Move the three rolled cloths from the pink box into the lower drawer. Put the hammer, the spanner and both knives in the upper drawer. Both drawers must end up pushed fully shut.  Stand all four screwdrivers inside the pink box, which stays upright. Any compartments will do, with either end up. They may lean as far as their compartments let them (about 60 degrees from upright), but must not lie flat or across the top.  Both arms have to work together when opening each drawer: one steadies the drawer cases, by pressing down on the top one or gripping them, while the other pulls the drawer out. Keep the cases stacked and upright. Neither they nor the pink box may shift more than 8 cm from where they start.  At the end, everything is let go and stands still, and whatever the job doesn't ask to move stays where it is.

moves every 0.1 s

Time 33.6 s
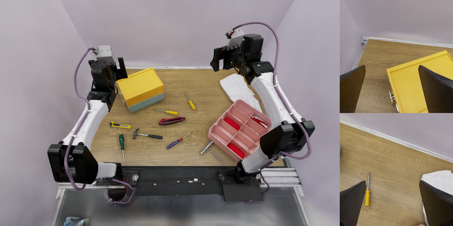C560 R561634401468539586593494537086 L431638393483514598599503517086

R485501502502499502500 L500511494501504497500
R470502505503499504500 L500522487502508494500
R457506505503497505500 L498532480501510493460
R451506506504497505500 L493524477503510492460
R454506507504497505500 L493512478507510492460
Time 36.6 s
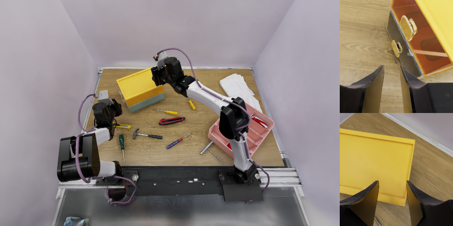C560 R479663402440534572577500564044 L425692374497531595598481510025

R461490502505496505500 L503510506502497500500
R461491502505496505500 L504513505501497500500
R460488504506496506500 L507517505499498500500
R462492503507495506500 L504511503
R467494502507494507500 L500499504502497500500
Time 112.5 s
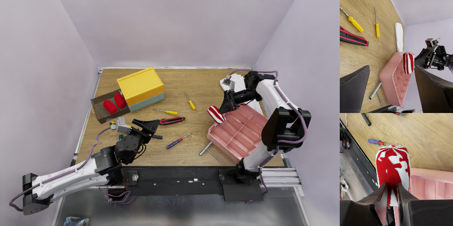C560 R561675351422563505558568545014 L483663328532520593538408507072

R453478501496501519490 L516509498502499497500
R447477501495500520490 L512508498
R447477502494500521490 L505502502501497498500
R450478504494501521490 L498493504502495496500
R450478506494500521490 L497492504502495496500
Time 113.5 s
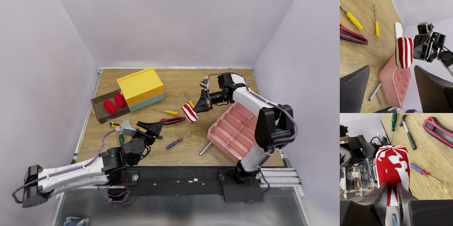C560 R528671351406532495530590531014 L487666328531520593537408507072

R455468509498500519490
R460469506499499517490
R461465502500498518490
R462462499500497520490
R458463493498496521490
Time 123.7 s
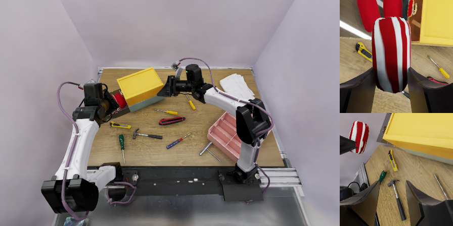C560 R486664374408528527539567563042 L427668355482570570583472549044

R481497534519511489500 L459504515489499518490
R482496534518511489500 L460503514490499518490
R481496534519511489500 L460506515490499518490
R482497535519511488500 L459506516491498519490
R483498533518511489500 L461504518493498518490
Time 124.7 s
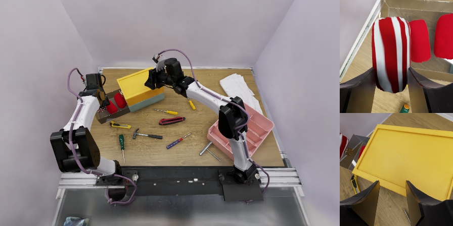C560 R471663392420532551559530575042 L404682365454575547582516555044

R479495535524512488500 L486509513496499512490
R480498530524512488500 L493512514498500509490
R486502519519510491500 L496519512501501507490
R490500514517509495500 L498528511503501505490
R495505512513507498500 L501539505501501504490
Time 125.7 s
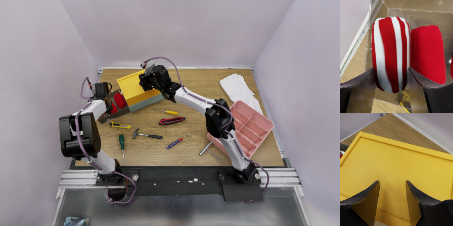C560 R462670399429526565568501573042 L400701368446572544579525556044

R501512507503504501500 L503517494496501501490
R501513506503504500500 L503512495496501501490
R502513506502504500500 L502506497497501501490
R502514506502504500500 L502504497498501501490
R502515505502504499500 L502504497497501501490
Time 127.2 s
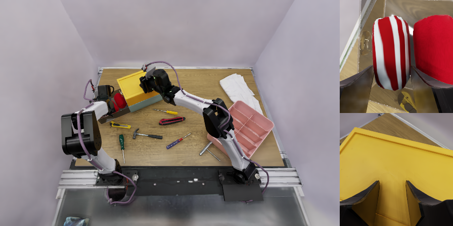C560 R462674401430523567569500572042 L400705367446573542579528554057

R503512501499502498500
R503512500498502497500
R502511499497501497500
R502511499497501497500
R502511499497500497500
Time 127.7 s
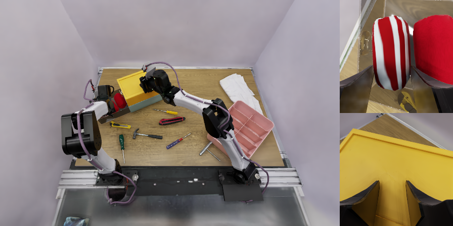C560 R462674401431522569570500571042 L400705367446573542579528554057

R502511499497500497500
R502511499497500497500
R502511499497500497500
R502510499497500498500
R502509499498500498500
R501509499498500498500
R501509498498500498500
R501508498498500498500
R501508499498500498500
R501508499498500498500
R501508499498500498500
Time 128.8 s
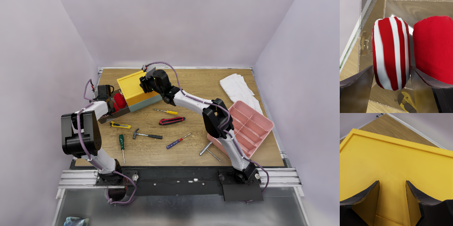C560 R462674401431522569570500571042 L400704367446573542579528554057

R501508499
R501508499
R501508499
R501508499
R501510499 L501494497498500500500
R501512500 L501488493497501500500
R500512499 L501479492496500500500
R501512499 L501472491496500500500
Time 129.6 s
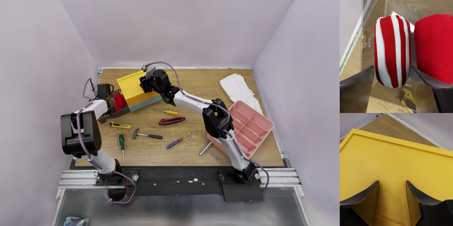C560 R462674401431522568570500571042 L400703366446575539579530553057

R500512499 L500459496500501500500
R501512500 L499449501504500501500
R500512499 L499451503506501501500
R500512499 L500460500506503499500
R500512499 L500471494505505497500
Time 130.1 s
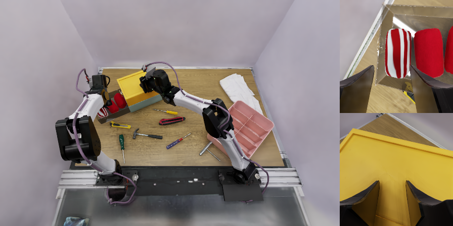C560 R462674401431522568570500571042 L400689369445572543579528554057

R501512500 L491479490510509495460
R501512500 L479481489517512494460
R501512499 L469490481521512494460
R500512499 L469499478523512494481
R500512499 L481501488520513496488
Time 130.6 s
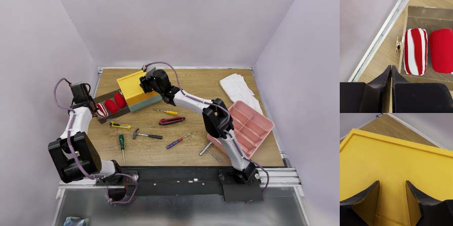C560 R462674401431522568570500571042 L390686359454569556582510556000

R500512499 L483504492518510499500
R501512500 L481504494516507501500
R501512500 L483503495513505502500
R501512499 L488510498510505503500
R500512499 L496516504508506504500
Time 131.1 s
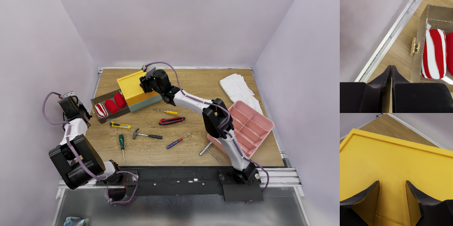C560 R462674401431522568570500571042 L382691354456564563582501557000

R500512499 L503529503504506503500
R501512499 L503539498501505501500
R501512500 L513529503502504501500
R501512499 L522514510505505501500
R500512499 L532499521509508503500
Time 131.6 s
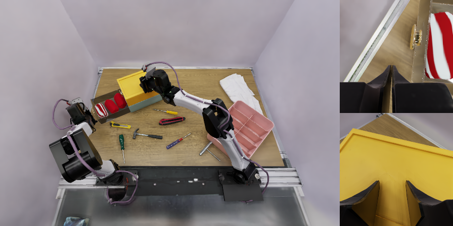C560 R462674401431522568570500571042 L387703355460564565585499553000

R500512499 L539493527512510503500
R501512499 L532493520511508502500
R501512500 L533492519512509501500
R501512500 L534490520514511501500
R500512499 L530490517513510501500
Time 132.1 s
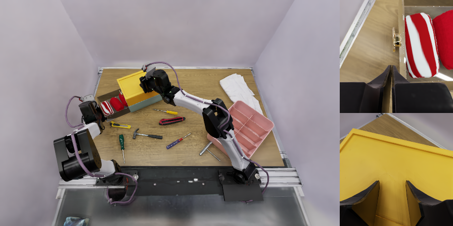C560 R462674401431522568570500571042 L400703363468558575591496542000

R500512499 L534490519514512500500
R500512499 L537489520515513499500
R501512500 L545490522516517498500
R501512500 L550492523517519497500
R500512499 L550495522516520495500
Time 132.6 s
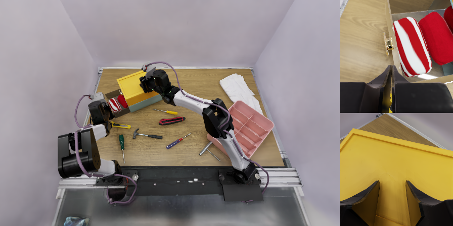C560 R462674401431522569570500571042 L412701370480548586596491528000

R500512499 L549496520515520495500
R500512499 L544496517513519495500
R501512500 L541496514512517495500
R501512500 L535497510510515495500
R501512500 L531499506508512495500
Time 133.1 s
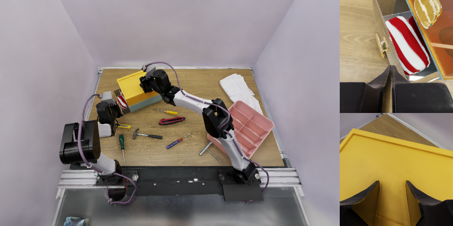C560 R462674401431522569570500571042 L424702376495540591598484512000

R500512499 L528499505506509497500
R500512499 L527499505504506498500
R500512499 L527499505503505498500
R501512499 L524498506503503499500
R500512499 L521495508504503499500
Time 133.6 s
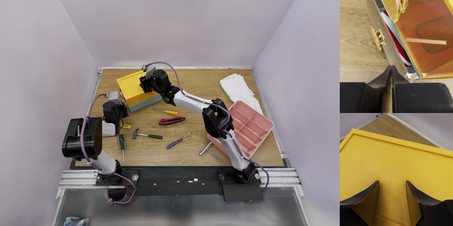C560 R462674401431522569570500571042 L434705377504540591598481504000

R500512499 L519492510505503500500
R501512500 L514489510506502500500
R501512500 L508488508506502500500
R501512499 L506488507506502500500
R500512499 L506487507506502499500
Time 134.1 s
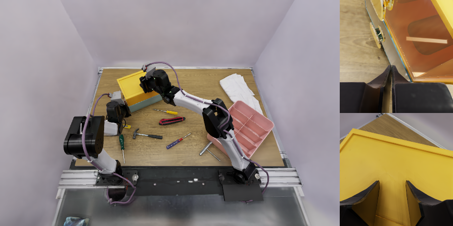C560 R462674401431522569570500571042 L436706378503541591598482505000

R500512499 L506487507506502499500
R500512499 L507487507506503499500
R500512499 L497487501506504500500
R501512499 L487488496506504500500
R501512500 L481486491504503500500
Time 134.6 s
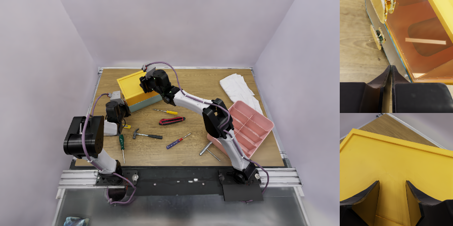C560 R462674401431522569570500571042 L435704379504539592598480504000

R501512499 L479486486502501500500
R500512499 L482485481499499501524
R500512499 L485487478496498502524
R500512499 L486490477494497502521
R500512499 L486494477493496502500
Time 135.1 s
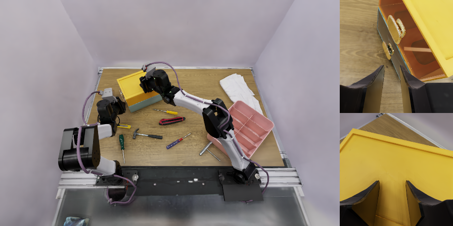C560 R462674401431522569570500571042 L430693378502532595598479505024

R500512499 L487500480493497502500
R500512499 L490501485494497502500
R501512499 L492501489495497502500
R501512500 L493498492497497502500
R501512500 L493493494498498502500
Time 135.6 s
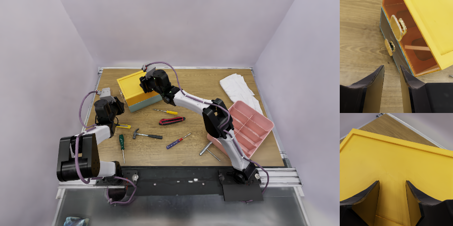C560 R462674401431522569570500571042 L429690375501534594597479506024

R500512499 L493491496499498502500
R500511499 L494491496500497502500
R500512499 L494493496499497502500
R501512499 L494494495499497502500
R500512499 L493496495499497502500
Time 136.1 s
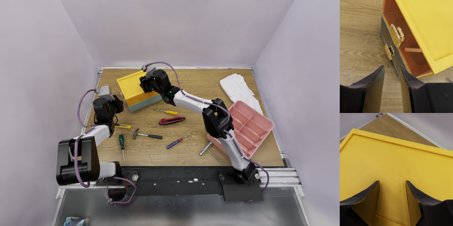C560 R462674401431522569570500571042 L429686376500531595598479506024

R500512499 L493498495499497501500
R501512499 L493500495498497501500
R501512499 L493501495498497501500
R501512499 L493501495498497501500
R500511499 L493501495498497501500
R501512499 L494501495498498501500
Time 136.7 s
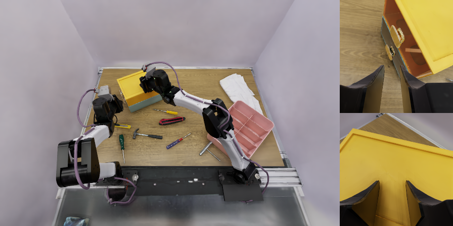C560 R462674401431522569570500571042 L428686376500531595598479507024

R501512499 L497501496
R501512499 L497502497
R500512499 L497503499
R500512499 L498502500
R500512499 L498501500
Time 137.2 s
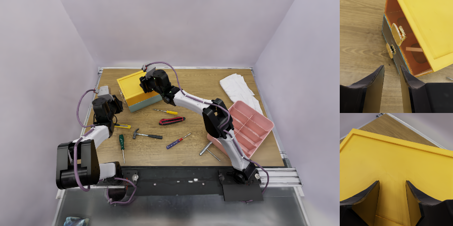C560 R462674401431522569570500571042 L428686375499533595598479508024

R501512499 L498501500
R501512499
R501512499
R500512499
R500512499
R500511499
R501511499 L505500507500498501500
R501512499 L511499514501495501500
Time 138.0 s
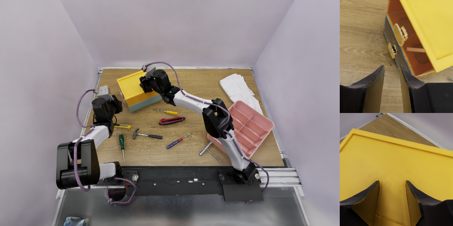C560 R462674401431522569570500571042 L427686375497533594598480510024

R501512500 L518498519501497500500
R500512499 L524497522501500499500
R500512499 L514495519
R500512499 L505494517502499498500
R501512499 L500496515502499498500
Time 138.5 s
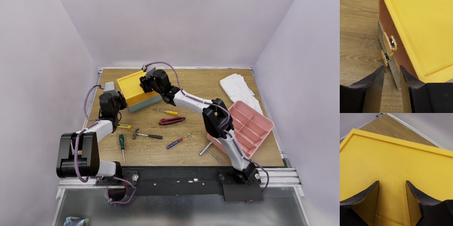C560 R462674401431522569570500571042 L431686381496534594598483510024

R500512499 L498497515502500497500
R500511499 L497497516502500497500
R501512499 L495496517502500497500
R501512499 L497495514502500497500
R501512499 L501495509502501497500
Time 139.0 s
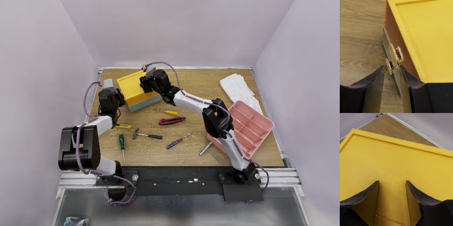C560 R462674401431522569570500571042 L429686385493534594598483513024

R500512499 L505497505502502497500
R500512499 L505498504502502497500
R500512499 L505498504502502497487
R500512499 L505498503502502497487
R500512499 L504499503501502498491
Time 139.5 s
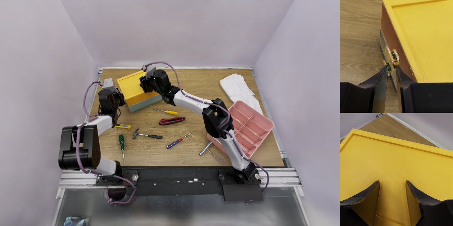C560 R462674401431522569570500571042 L430686386496533594598482511012

R501512499 L502499502
R501512500
R501512499 L500498501
R500512499 L489499495501497499500
R500511499 L478499488500493499500
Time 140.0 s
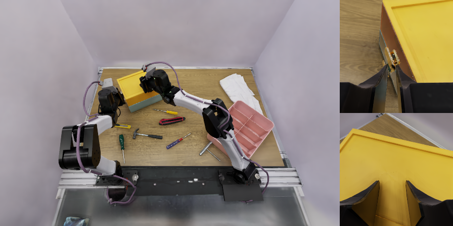C560 R462674401431522569570500571042 L429686386496533594597480511012

R500512499 L468500482500490500500
R501511499 L461501476500488501500
R501512498498500498500 L460501473500489502500
R501512498498500498500 L462501473499491502500
R501512498498500498500 L465501474499495502500
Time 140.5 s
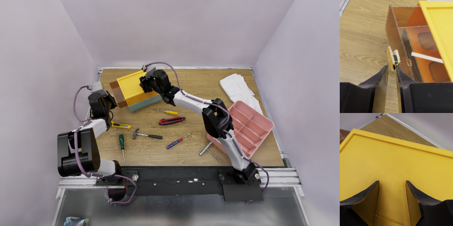C560 R461674401431521569571500571042 L416686381487533594595478521012

R501512498498500498500 L467501475
R501512498498500498500 L467501474500500503500
R501512498498500498500 L468501474500502504500
R501512498498500498500 L468501474500502504500
R501512498498500498500 L469501474499502504500
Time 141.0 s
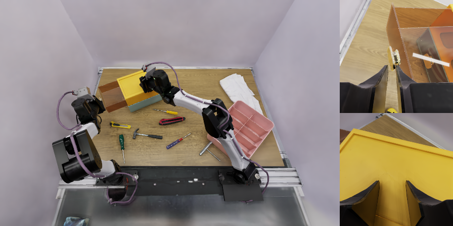C560 R461674401431521569571500571042 L402686374485533593594476523012

R501512498498500498500 L470501474499502504500
R501512498498500498500 L470501475499501504500
R501512498498500498500 L470501476499501504507
R501512498498500497500 L471501478499500504507
R501512498498500497500 L480502483499500504505
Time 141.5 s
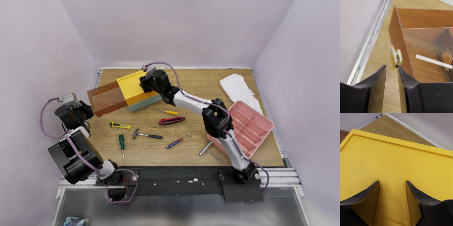C560 R461674402431521569571500571042 L388685365482531593594477525018

R501512498498500498500 L488504487499500504500
R501512498498499497500 L498508486498501503500
R501512498498499497500 L502512481498500503500
R501512498498499497500 L505511477495500501500
R501512498498499498500 L509510474493499499500
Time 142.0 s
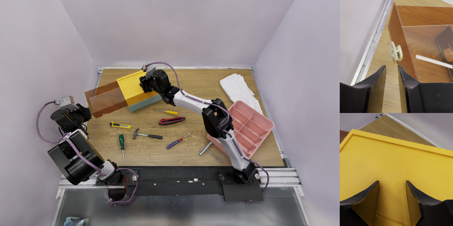C560 R461674401431521569571500571042 L386685362483530594594477524018

R501512498498499498500 L507492478495498500500
R501512497498499498500 L507480484497499502500
R500512497498499497500 L506486488497500502500
R500512497498499498500 L503494492496500501500
R501512497498499498500 L502505494495500500500
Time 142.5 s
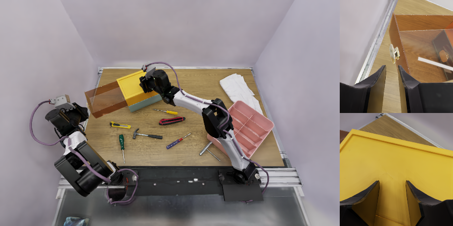C560 R461674401431521569571500571042 L387678359481529594594479526018

R501512498498499497500 L503509494495500499500
R501512498498499497500 L503507494496500500500
R501512497498499497500 L502506495496500501500
R501512497498499498500 L502504496497500501500
R501512497498499498500 L501502497
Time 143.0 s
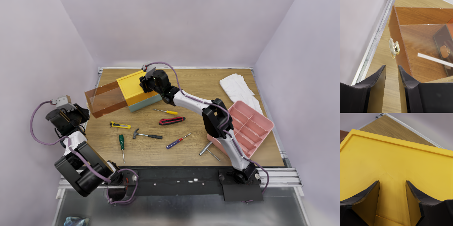C560 R461674401431521569571500571042 L388680357482532593594479526018

R501512497498499497500
R501512497498499497500
R501512497498499497500
R501512498498499497500
R501512498498499498500
